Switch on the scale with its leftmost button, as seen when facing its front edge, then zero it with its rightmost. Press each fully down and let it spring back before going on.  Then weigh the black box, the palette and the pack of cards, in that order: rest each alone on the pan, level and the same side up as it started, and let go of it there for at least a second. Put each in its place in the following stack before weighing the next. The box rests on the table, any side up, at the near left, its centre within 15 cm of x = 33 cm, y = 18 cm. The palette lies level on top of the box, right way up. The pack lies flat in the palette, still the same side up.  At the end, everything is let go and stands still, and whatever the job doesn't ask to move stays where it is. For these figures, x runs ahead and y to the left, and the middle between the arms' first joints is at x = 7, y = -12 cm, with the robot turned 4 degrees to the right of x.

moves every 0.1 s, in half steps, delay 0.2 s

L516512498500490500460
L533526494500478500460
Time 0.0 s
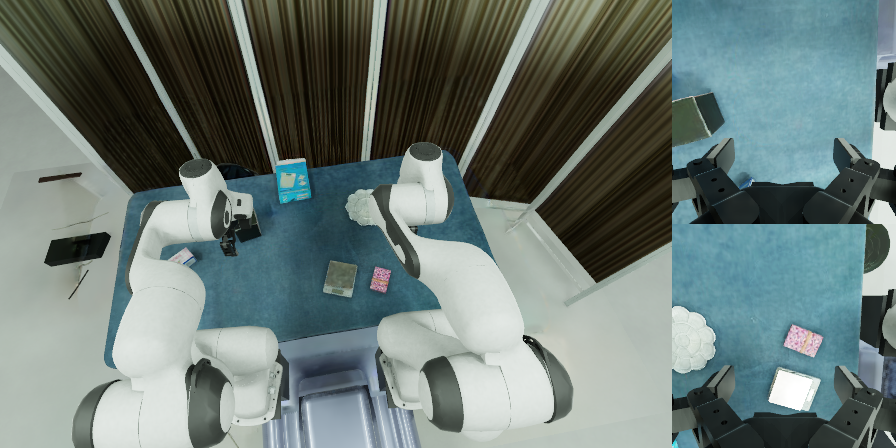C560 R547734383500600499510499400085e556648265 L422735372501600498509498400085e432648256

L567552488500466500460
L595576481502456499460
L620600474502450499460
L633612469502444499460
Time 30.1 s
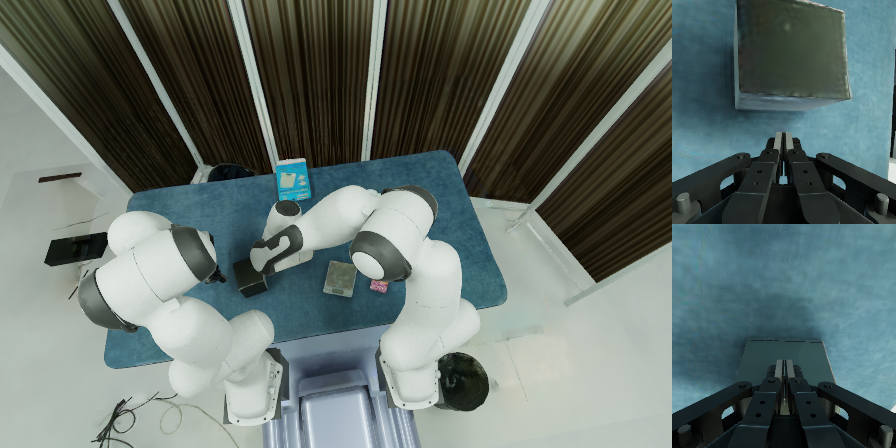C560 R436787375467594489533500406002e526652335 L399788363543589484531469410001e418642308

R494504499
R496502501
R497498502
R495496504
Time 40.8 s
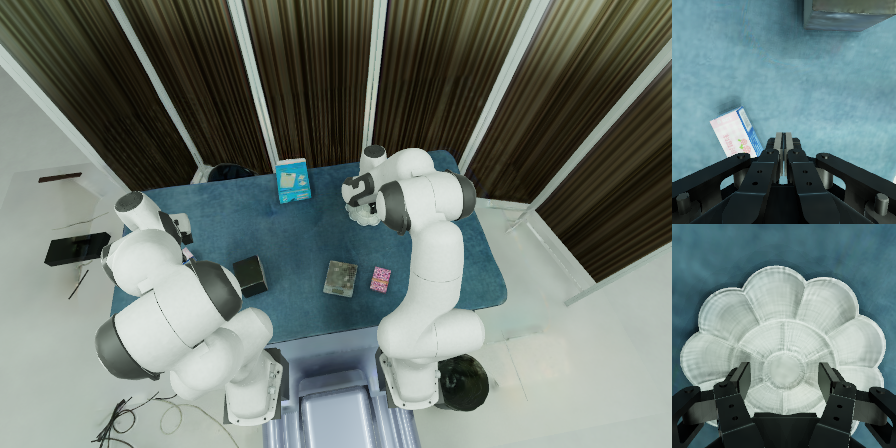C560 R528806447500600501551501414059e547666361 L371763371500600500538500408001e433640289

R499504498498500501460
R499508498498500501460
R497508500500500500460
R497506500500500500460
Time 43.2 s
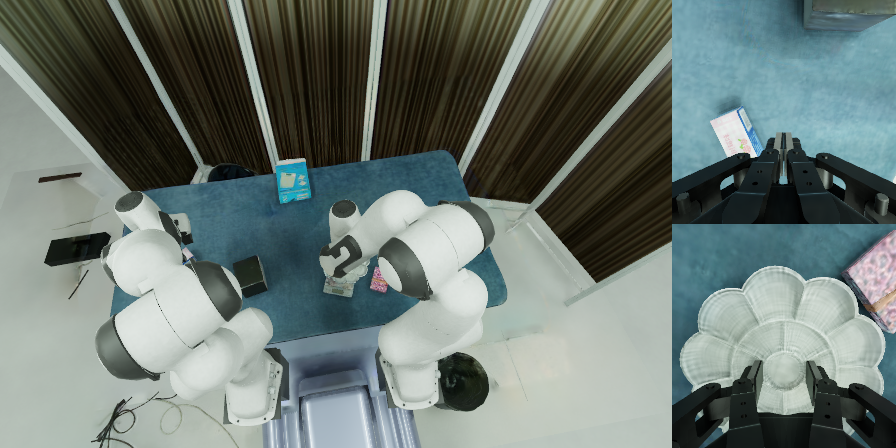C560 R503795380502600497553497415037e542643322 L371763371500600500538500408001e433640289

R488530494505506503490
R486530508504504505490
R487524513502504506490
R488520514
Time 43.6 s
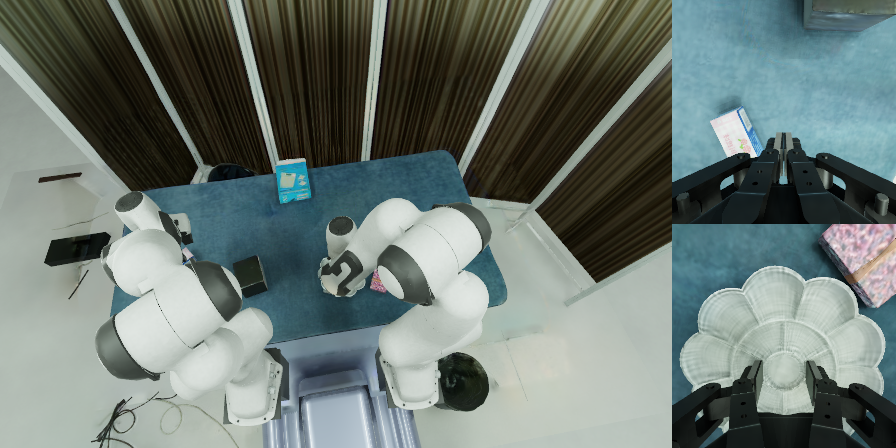C560 R502798372502600499553498415037e541643321 L371763371500600500538500408001e433640289

R490514516
R490510516
R488508517
R488508517
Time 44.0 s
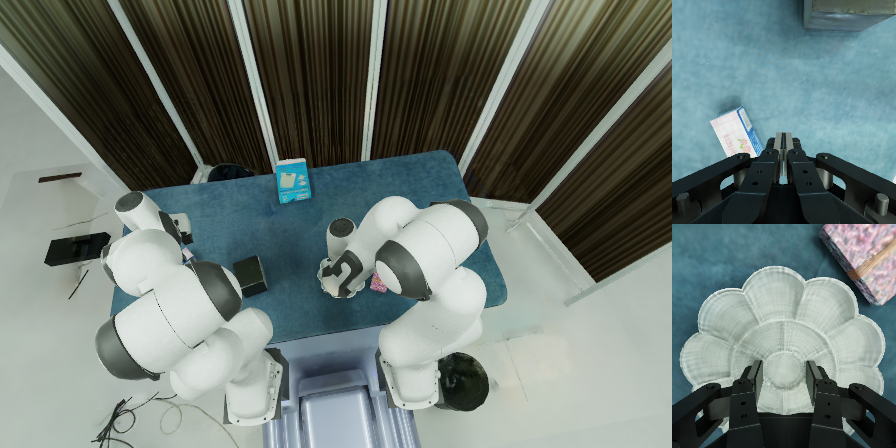C560 R502800371501600499552499415037e540644323 L371763371500600500538500408001e433640289

R491510515
R490508510
R492506506
R492504503
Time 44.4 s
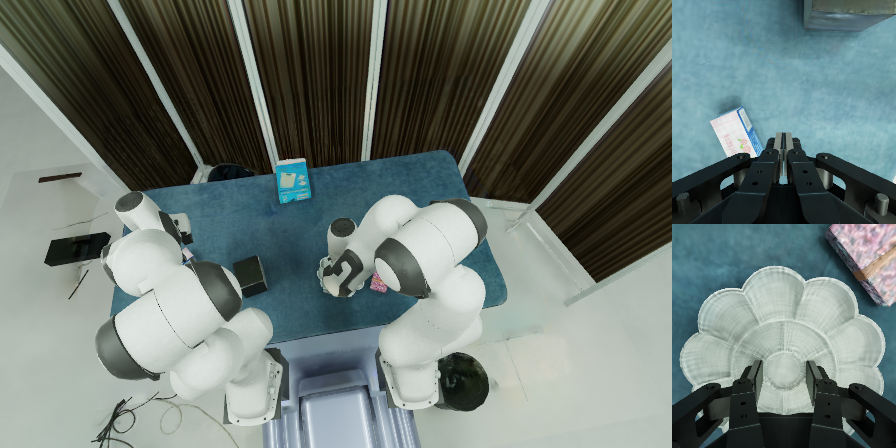C560 R501800373499600500551500414037e540644324 L371763371500600500538500408001e433640289

R496500501
hold
R499496498
R500496497
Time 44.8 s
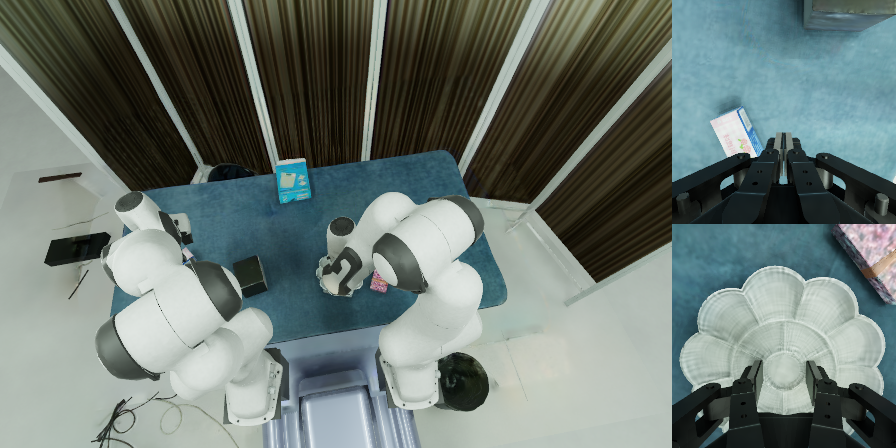C560 R500801374499600500551500414037e540645326 L371763371500600500538500408001e433640289

R502496499
R503496500
R503496500
R503496500
R502496499
R502496499
R502496499502500499522
R500496500502500499522
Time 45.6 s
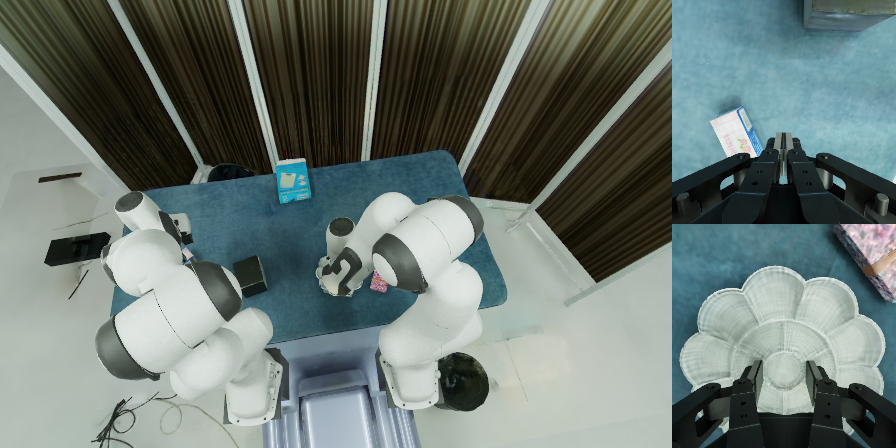C560 R500801373499600500551500414037e539645326 L371763371500600500538500408001e433640289

R500494500502500499522
R500492500500500500516
R503492500
R503494500
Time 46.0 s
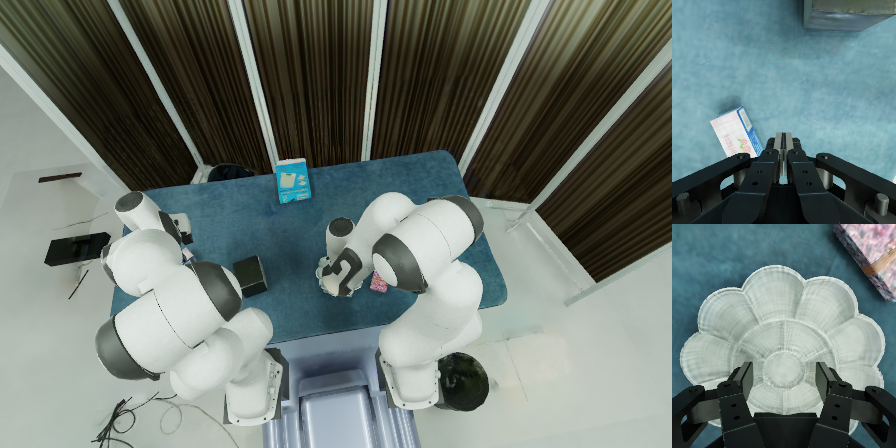C560 R500801373499600500551500414057e539645326 L371763371500600500538500408001e433640289

R503496498
R505496496
R505498496
R505498496
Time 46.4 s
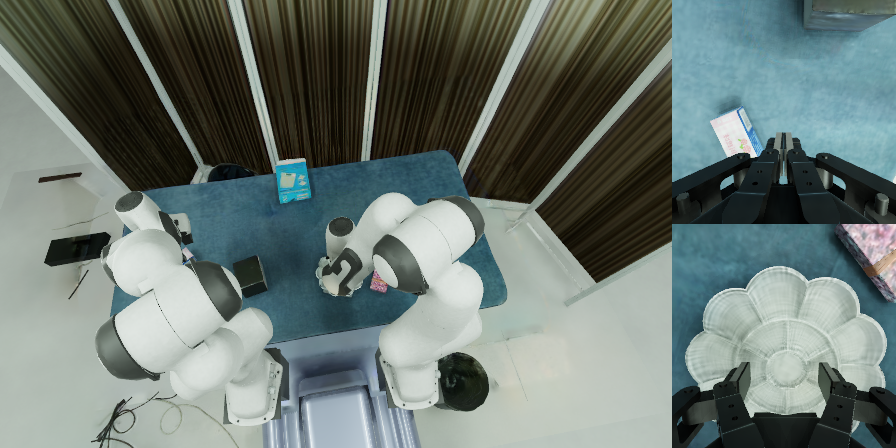C560 R500800374499600501551501414059e540645325 L371763371500600500538500408001e433640289

R503500495
R503504495
R502506496
R502508496
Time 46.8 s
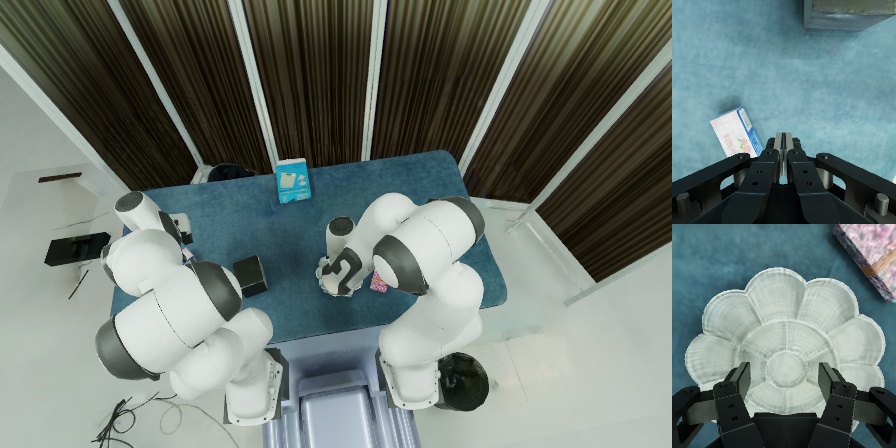C560 R500800374499600500550501414059e540645325 L371763371500600500538500408001e433640289

R500508497
R500508497
R499508498
R499508498
R499508498
R499506498
R500506500
R498506501
R498506501
R498506501
R498506501
R497506502
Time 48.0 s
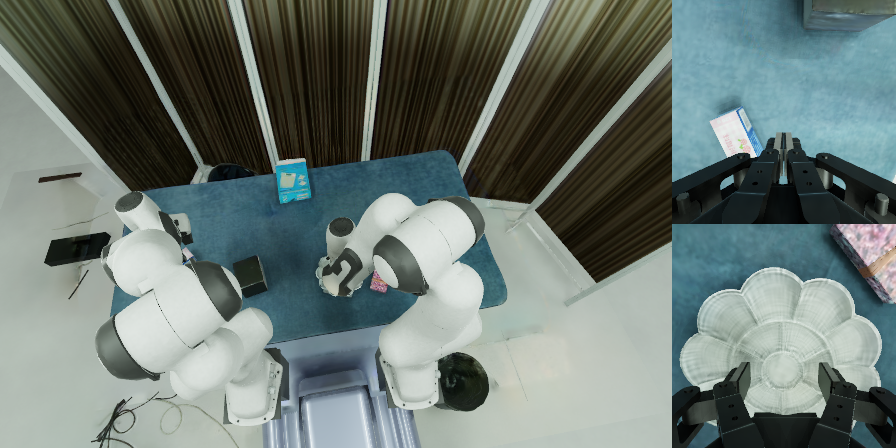C560 R500801373500600500551500414059e540645325 L371763371500600500538500408001e433640289

R498504504
R498502504
R499500506
R499500506
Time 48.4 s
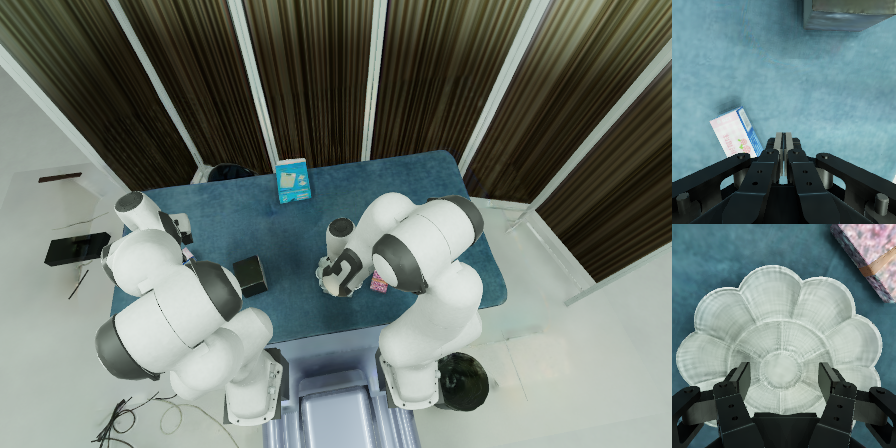C560 R500801373499600500552500414059e539645326 L371763371500600500538500408001e433640289

R499498506
R498498504
R500500503
hold
